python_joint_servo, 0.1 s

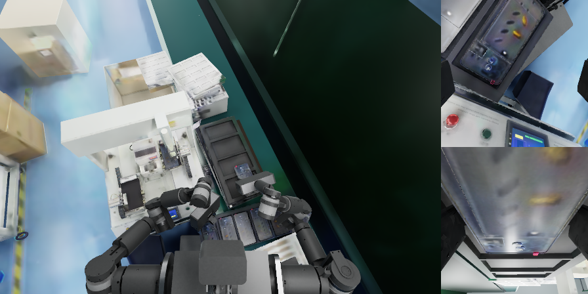R joints 157 -99 37 103 36 -119 56, 421 -130 259, 49 18 -85, -35 94 0, 75. L joints -136 -112 155 -90 -67 122 26, 211 65 183, -38 0 -93, -74 60 30, 86. Camera 60 12 1284, 46 -1 -89, 0 -100 1
right.servo_j([2.748, -1.732, 0.647, 1.797, 0.629, -2.082, 0.970])
right.gripper.move(0.075)
left.servo_j([-2.381, -1.959, 2.701, -1.570, -1.162, 2.123, 0.449])
left.gripper.move(0.086)

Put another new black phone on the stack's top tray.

right.servo_j([2.722, -1.718, 0.632, 1.807, 0.612, -2.064, 0.965])
right.gripper.move(0.034)
